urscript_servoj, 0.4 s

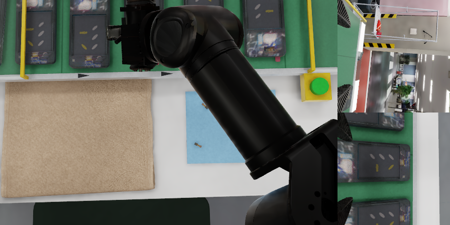R joints -71 -27 73 -62 -119 48 -55, 602 -150 77, 35 0 -94, 0 -100 0, 94. L joints 21 19 8 -112 25 -2 5, 497 362 165, 100 9 -4, 9 -99 8, 95. Camera 341 -201 840, 12 2 -99, -2 -100 -3
servoj([-1.2460, -0.4643, 1.2775, -1.0737, -2.0776, 0.8456, -0.9549]) # right
rq_move(1) # right
servoj([0.3728, 0.3381, 0.1320, -1.9487, 0.4281, -0.0435, 0.0932]) # left
rq_move(0) # left

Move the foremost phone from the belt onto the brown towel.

servoj([-1.2345, -0.4395, 1.2553, -1.0636, -2.0719, 0.8444, -0.9733]) # right
rq_move(0) # right
